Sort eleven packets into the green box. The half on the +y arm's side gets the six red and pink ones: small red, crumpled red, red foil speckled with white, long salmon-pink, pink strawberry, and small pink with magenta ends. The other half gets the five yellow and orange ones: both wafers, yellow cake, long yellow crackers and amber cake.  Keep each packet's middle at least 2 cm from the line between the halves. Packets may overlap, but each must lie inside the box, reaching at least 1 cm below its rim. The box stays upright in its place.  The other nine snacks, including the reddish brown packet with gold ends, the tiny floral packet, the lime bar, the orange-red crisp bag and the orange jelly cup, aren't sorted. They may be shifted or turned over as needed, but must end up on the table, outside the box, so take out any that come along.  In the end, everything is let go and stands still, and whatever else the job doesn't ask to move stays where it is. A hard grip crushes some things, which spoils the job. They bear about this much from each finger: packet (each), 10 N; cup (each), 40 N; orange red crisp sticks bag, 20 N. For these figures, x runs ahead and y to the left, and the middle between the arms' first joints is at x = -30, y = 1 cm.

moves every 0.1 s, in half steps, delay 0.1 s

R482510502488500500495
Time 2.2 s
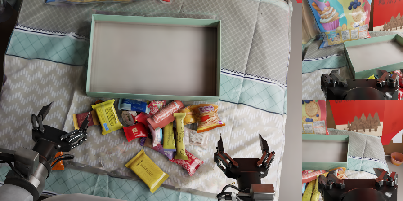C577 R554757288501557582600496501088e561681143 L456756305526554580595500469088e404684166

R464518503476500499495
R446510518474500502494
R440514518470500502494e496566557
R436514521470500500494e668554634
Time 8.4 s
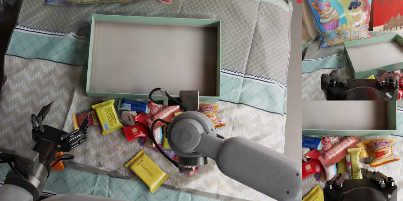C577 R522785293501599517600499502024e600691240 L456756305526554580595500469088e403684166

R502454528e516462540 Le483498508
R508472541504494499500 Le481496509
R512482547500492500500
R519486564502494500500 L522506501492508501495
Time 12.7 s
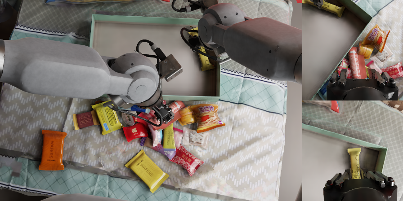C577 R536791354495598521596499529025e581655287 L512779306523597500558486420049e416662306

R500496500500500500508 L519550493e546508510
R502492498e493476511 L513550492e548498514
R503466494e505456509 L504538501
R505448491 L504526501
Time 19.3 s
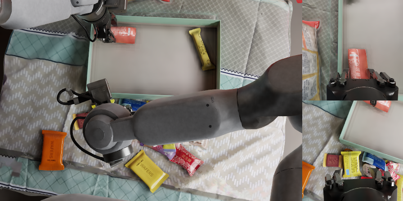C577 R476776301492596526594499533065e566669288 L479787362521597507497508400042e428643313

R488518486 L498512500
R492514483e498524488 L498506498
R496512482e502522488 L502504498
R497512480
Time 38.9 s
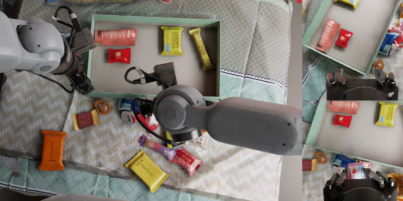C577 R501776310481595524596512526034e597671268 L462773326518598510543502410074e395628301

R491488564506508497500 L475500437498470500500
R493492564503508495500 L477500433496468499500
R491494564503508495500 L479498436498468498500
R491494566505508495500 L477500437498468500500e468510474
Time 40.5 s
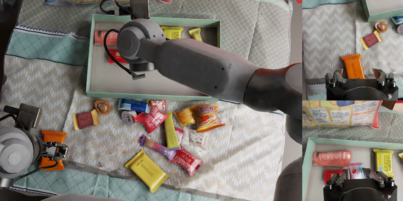C577 R494780353497594535600500508034e569675284 L440775284503598519597501477074e369640278

R500524502 L492514483498490500500
R498520498 L496516499500492500500
R497524496 L498520502500490500500
R497526492 L498522502500490500500
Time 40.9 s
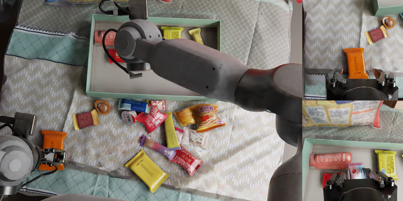C577 R494785355499593536600499506034e565677284 L438778280502598518599501486074e370643277

R497522492 L500518502500492500500
R497518494 L500518502500492500500
R497518492 L501518504500492500500
R497520492 L500516502500492500500
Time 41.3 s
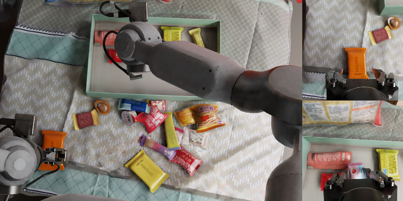C577 R494788355499594535600499506034e564678284 L438782280500598518600501493074e371646279

R497518492 L500512502
R495512493 L502508502
R495506493 L502504502
R495506493
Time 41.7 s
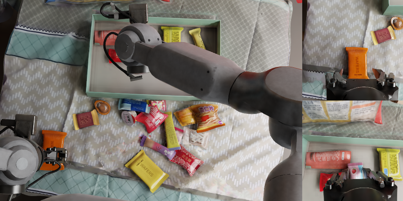C577 R494790355499594535600499506034e563679284 L438783281500598518600501495074e372647279

R495506493
R495506493
R497504494
hold
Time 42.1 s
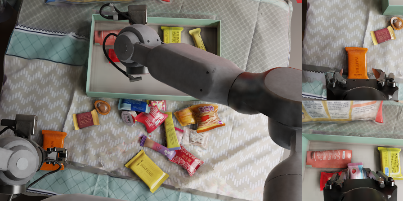C577 R494790354499594535600499506034e563679283 L438783281500598518600501495074e372648280

hold
hold
R500500500500500500514 L501526508
R500500500500500500512 L502552516500498500500
R500496498500500500508 L496548515
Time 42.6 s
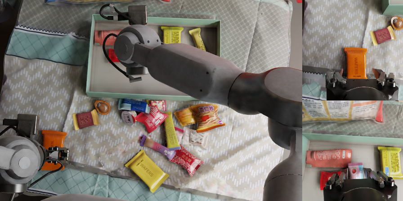C577 R494790354499594535600499506041e563679283 L439787282500598518600500496074e373649281

R499492496 L495534509
R500466488 L497516505500500500495
R502448486 L500506502500500500495
R497444494 L500500500500500500495
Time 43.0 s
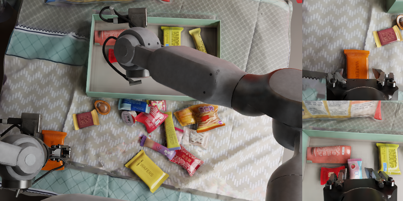C577 R495788351499594534600499506045e565678283 L438793283500598518600501496072e376653283

R496448501 L500500500500500500495
R498458498 L498500500500500502495
R498462502 L498500500500500502495
R499468504 L500500498500500500495e495504493
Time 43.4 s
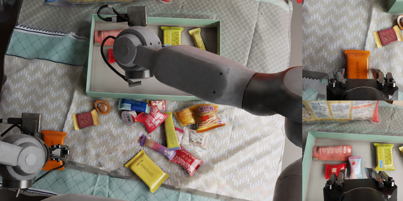C577 R494780348499594534600499506045e569676283 L438793283500598518600501496066e376653283

R501472506 L500500498500500500495e495502493
R501474506 L500500498500500500495
R503474506 L500500500500500500495
R501474508 L500500500500500500508
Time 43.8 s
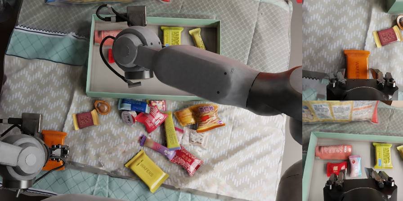C577 R494777347499594534600499506045e571675283 L438793283500598519600501496063e376654282

R501474508
R501480508
R501486510
R501490510
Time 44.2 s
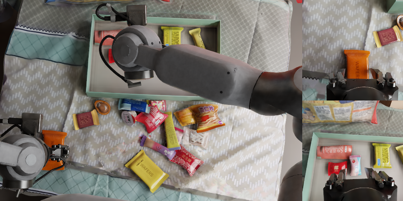C577 R494775346498594534600499507045e572674283 L438793283500598519600501496063e376654282

R501490510
R503490510
R501492508
R501496506
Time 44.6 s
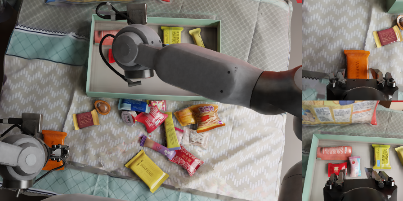C577 R494774347499594535600499506045e572673283 L438793283500598519600501496063e376653282

R500498502
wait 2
R508498483498494500510 L500478500
R517498465498488500510 L500456500
R520500457498486498507 L507438507
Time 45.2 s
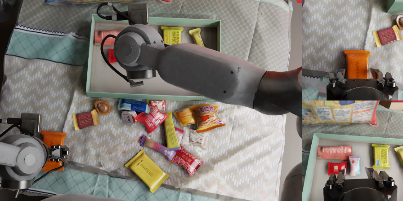C577 R495773346498594534600499509050e574673283 L438790283500598518600501496063e375652281

R516502453498486498500 L514430510
R511500460498486500500 L518432512
R520500453498484500500 L531438522504504497500e488484487
R523498446498482500500 L545444530504506499500e500494500
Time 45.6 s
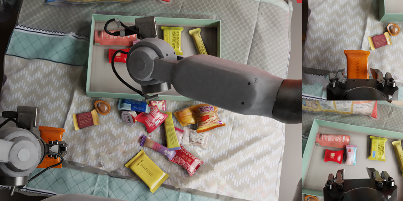C577 R499773337495594533598499518054e582671280 L440778284499598518600501495063e371646279

R513500462498490500500 L534466524
R511500464498490500500 L540478525504504497500
R518500451498484498500e529472494 L545478530
R528502440496482499500e537466491 L560478542504504497500
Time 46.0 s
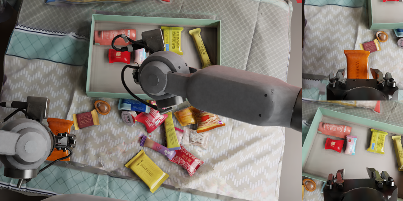C577 R503773329492595531596499527054e589668277 L447771288500598519600502493063e373646281

R522498440498480500500 L563482546504506499500
R526500442498480498500 L559490544504506499500
R524500436496482499500 L561494546506506499500e541520535
R524498440496482499500 L557498545504504499500
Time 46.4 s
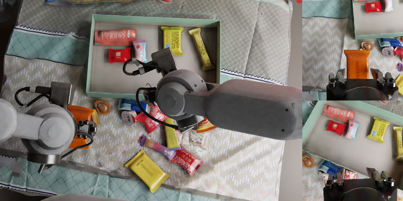C577 R509773317489595528592499540054e596663274 L460768296501598521599501489063e381648289

R524500438496482499500e525462493 L560500540504504499500
R524500440498482498500e522458497 L556498543
R524498442498480498500 L558498540502504500500
R526500440496482499500 L559500544504506499500
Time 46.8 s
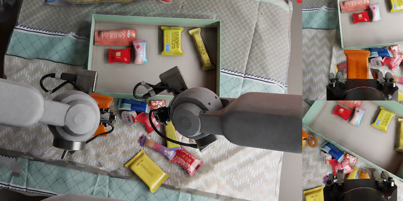C577 R514773305487596524586499552054e602657271 L471768304502597523599501486063e390651296

R526500440498482498500 L559498546504504499500e543522522
R524500438498482498500e517464494 L559498544504504499500e541522519
R524500436496482499500e512460500 L558500540
R526498442498482498500 L558500539504504499500
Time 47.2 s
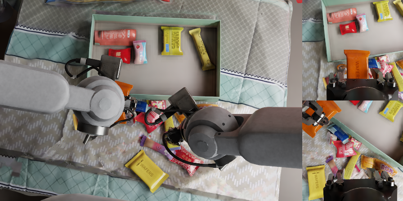C577 R519773293485597520578499562054e607651268 L483768312504597524598501482063e399655301

R528500440498482498500 L558498542504504499500
R524502436496482499500 L558498542504504499500
R524504438496482499500e504470501 L559496546504504499500
R522512442497482496500e496472513 L559496544504504499500e544518512
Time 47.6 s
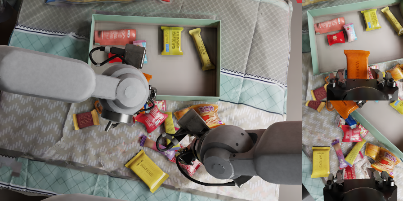C577 R525773282483597517569499572054e610647265 L495769319505596526598501479063e409657305

R521518449497482496500 L559496546504504499500e544520508
R511524462498486498500 L558500540502504500500
R505528481498490498500 L558500540504502499500
R500522488e477496527 L558506540504502499500
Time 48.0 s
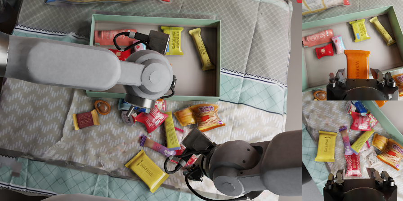C577 R528776274483598515561498580054e610644266 L507768327506596528597501475063e419660307

R502512488e479490525 L556516539502504500500
R504502497 L541536531502504500500e538534495
L530552524504502499500e528546486
L515560510502502500500
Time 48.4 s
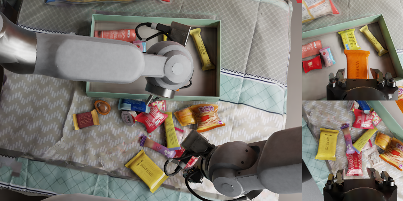C577 R528778273483598513559499580054e607643270 L517773334507595530596501472063e428664308

Re488490516 L511552505
Re486488518 L503544506500502500500
L501524504e503524490
L499518504e498524488
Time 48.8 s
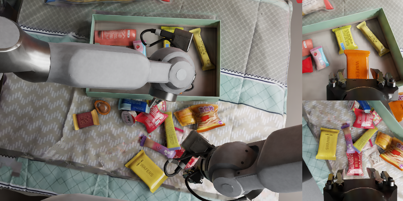C577 R528779273483598513559499581054e605642272 L519783335509595530595501470063e431670305

L500520502
L498522502
Re488490514 L502516502
Re488490514 L502516500
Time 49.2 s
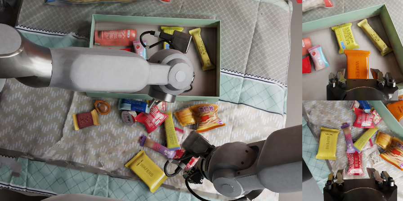C577 R528779272483598513559500580054e605642272 L519787335509595530596501470063e431674304

L502516500
L500516500e500522488
L500514502e498522488
L500508500
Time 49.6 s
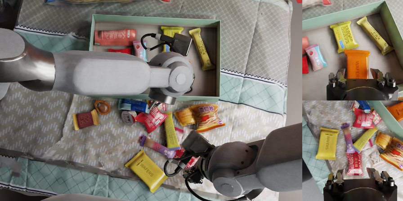C577 R528779273483598513559499581054e604641273 L519790335509595530595501470063e432676302

L499500504
L501498504
L503498504
L503498504
L501498504
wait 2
R500524500500498500500 L502498502502500500515
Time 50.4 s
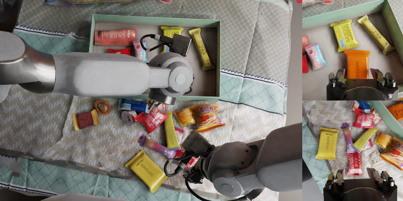C577 R528779273483598513559499581054e603641274 L519791335508595530596501470063e432678302

R498546500500494500500 L502498502502500500515
R495560495 L499496496500500500510
R493562495 L499492496
R494548497 L497468490
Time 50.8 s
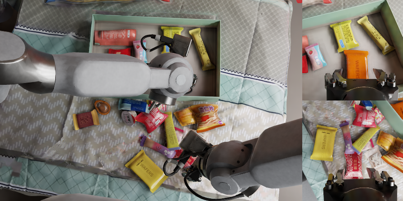C577 R528787274483598513557499582054e600646276 L519790335509595530595501470077e431677302

R495530495e497530494 L492450487
R495520493e501524492 L498450488e473500496
R496512488498500500495 L500460488e477506493
R499508490498500500495 L498470486
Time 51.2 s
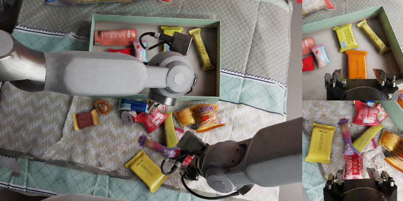C577 R527792275483598514557498582054e599651276 L518781333508595531595501470077e428676302

R497504490498500500495 L498476488
R496504488498500500495 L497478494
R496504488498500500495 L497482496
R496504488498500502495 L495484497
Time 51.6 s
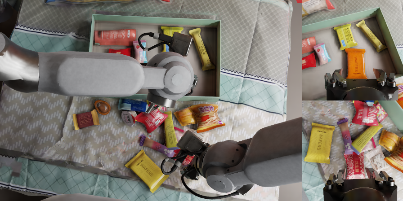C577 R527792275483598514557498582048e599651276 L518777330509595530595501470077e426675302

R499502492498500500495 L497484496
R501502494498500500495 L498484498
R499502496500500500495 L498486498
R499502496500500500508 L496492501
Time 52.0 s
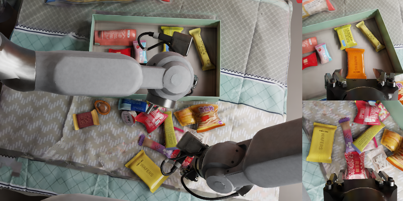C577 R527793274483598513557499582044e599651276 L518774330509595530595501470077e425674302

L498496500
hold
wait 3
R513496490500500500507 L480500499498494500500
R524492483 L461500495496488501500
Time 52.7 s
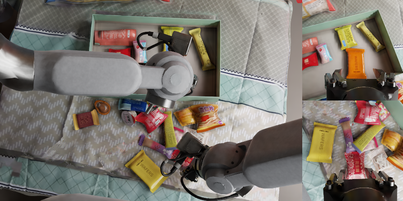C577 R527793274483598513557499582044e599651276 L517773329508595530596501471077e424674302

R521464489 L451500493496484501500
R509434507 L452502488494484501500
R497436521 L466502488494490501500
R485446534504492501500 L462502491496488501500
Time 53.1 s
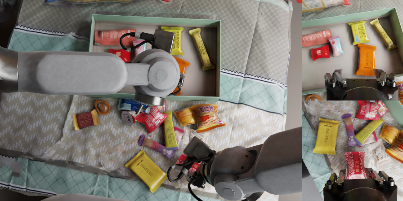C577 R530786270483598511557500582044e603646273 L508773329505596528598501481077e417674301

R477448550504486501500 L452502488494484501500
R479460551506492503500 L462504491496490501500
R477472554506492503500 L464502491496488499500
R470474559504488501500 L452502486494484499500
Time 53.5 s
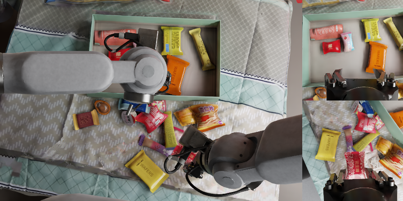C577 R526778275481598510552501586044e602639275 L500773328502597525600500490077e411673299

R463474582506486503500 L438502488494482501500e456486488
R465480582506486503500e455464540 L442502488494482499500e458484488
R469486583506488501500e449466541 L442500490494482499500
R467490581506488501500 L440500490494482499500
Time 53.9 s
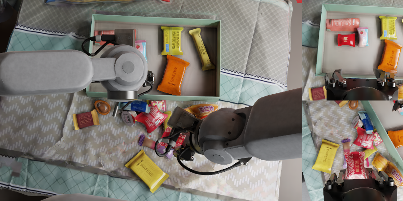C577 R519775286478597509542501591044e596634281 L488773325500598521600500504077e403671296

R467492581506488501500 L442502488494482499500
R464490580506486503500 L442504486492482499500
R465490584506486503500 L446502487494482499500
R467490583506488501500e449480529 L448500491496482499500
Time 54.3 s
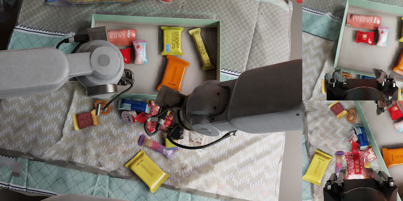C577 R512775297475597507533502594044e587632287 L476773324498599516598500517077e394669292

R463490584506488503500e449482527 L458502490495486497500
R465490582506486503500 L465502493496488499500
R469490581506488501500 L481502493498494498500
R463488582506488503500 L495502497
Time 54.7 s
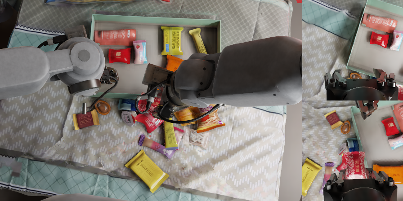C577 R505776309473596505523502597044e577631292 L467773323497599513596499527077e388667288

R463488584506486503500 L499502496e503490508
R465490582506488503500e475518509 Le506488511
R464504576505488503500e481534507
R466520563503488504500
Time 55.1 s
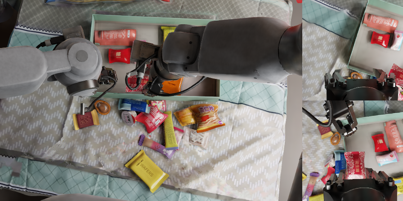C577 R497775323471596504513500599044e570633295 L467773322498599513596498527077e387665288

R474534548503490504500
R485538534502492502500
R495538521502494500500e499556494
R494518517e517544490
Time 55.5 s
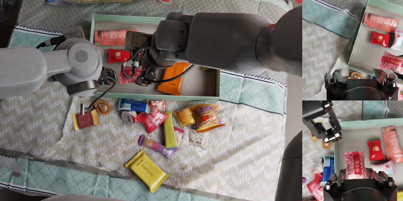C577 R493782330469595501504500600044e564641297 L467773322498599513596498527077e387665288

R495512511
R495514511 Le505492509
R495518507 Le505490509
R495514507e509532491
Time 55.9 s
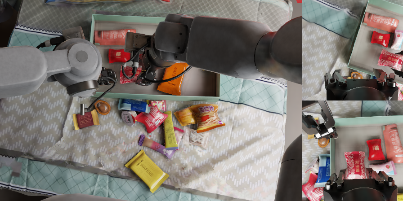C577 R493786331469595502505500600044e566648295 L467773322498599513596498527077e387664289

R497512506e514532488
R497510506
R497508508
R497508508
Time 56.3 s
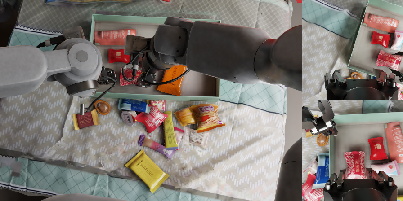C577 R493790331469595502504500600044e567653294 L467773322498599513596498527077e387664289

R495504507e505516493
R495500507e507512495
R497496506
R499494506
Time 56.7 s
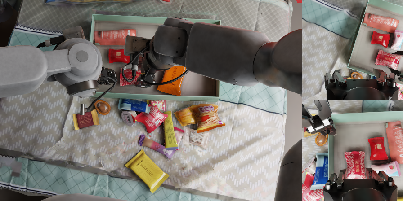C577 R493791331469595502504500600044e567655293 L467773322498599513596498527077e387664289

R499496506
R497496506
R497496506
R499496504
R499498504
R499498504
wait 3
R500498502500498500514
R500498502500498500513
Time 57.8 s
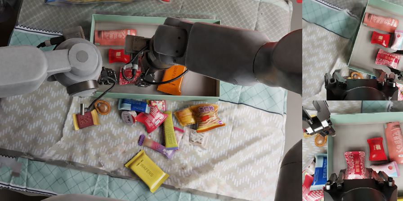C577 R492791332469595502504499600045e567655293 L467773322498599513596498527077e387664289

R502498502500500500509
hold
hold
hold
